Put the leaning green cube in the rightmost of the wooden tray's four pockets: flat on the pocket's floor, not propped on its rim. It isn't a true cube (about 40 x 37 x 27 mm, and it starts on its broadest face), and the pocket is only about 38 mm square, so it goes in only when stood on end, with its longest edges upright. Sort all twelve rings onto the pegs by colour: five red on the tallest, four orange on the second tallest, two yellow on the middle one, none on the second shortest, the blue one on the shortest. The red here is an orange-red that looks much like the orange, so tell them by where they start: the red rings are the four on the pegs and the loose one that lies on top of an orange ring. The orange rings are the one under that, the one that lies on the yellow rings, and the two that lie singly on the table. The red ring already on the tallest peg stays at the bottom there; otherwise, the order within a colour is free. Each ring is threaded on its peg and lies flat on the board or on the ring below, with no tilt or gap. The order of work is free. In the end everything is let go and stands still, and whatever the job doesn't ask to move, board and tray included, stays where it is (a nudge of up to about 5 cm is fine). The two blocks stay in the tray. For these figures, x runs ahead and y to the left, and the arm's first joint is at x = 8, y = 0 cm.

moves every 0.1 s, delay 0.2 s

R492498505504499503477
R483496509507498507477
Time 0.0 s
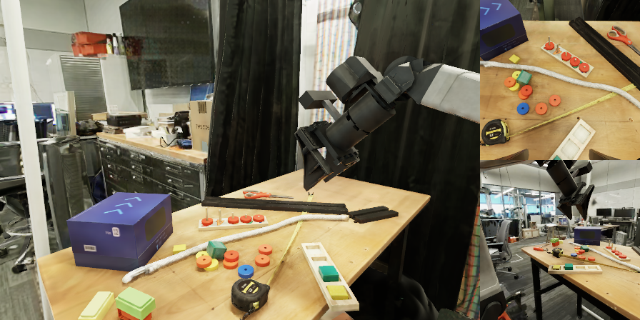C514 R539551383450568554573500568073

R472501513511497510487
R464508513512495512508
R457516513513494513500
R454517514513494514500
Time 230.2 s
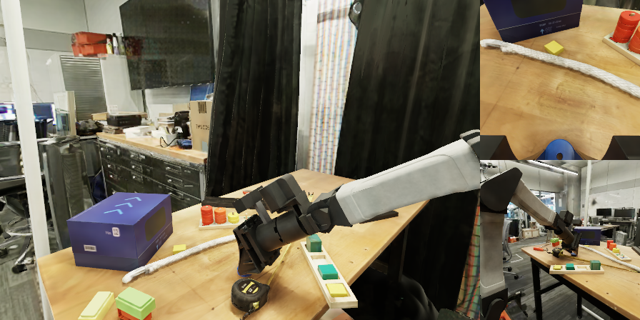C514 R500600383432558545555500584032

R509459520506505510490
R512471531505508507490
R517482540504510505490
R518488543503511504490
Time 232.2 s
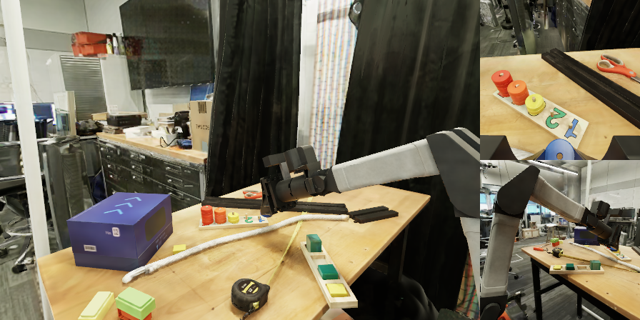C514 R518586431447542574582500558032

R501509513
R502507512
R503503509
R502503508500502500490
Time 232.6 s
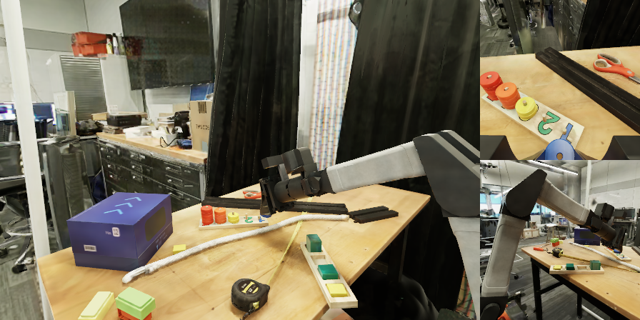C514 R518589435449543574582500557032

R501503508
R499504508
R499506507
R500504505
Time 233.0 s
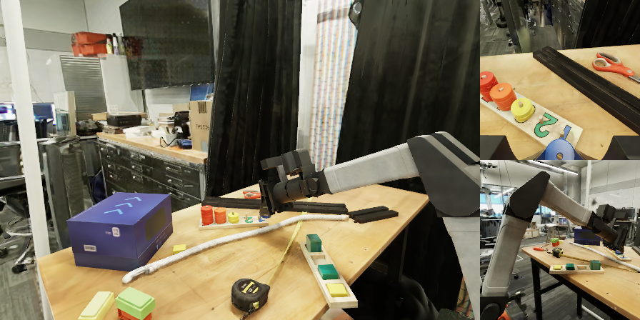C514 R518590436449543575583500556032

R501501504
R501498504
R501497503
R501498503
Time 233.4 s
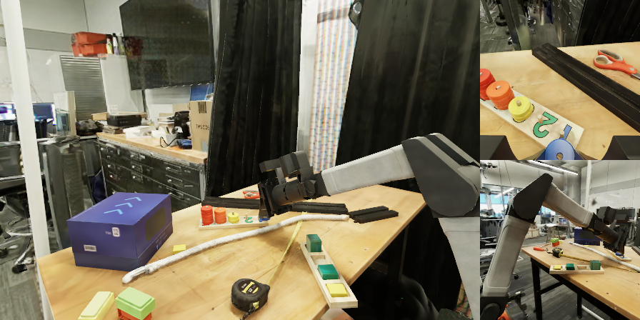C514 R518592437450544574583500556032

R502499503
R502499502
R502500502
R502501501
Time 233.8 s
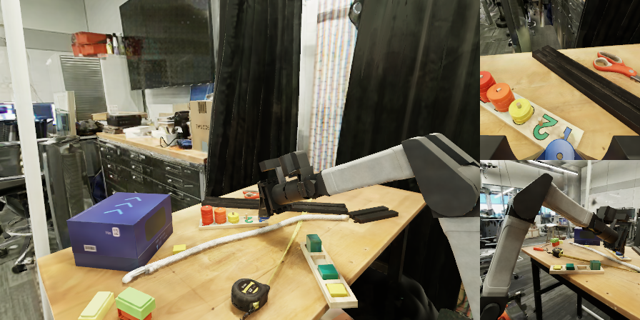C514 R517592438449543575583500556032

hold
hold
hold
hold
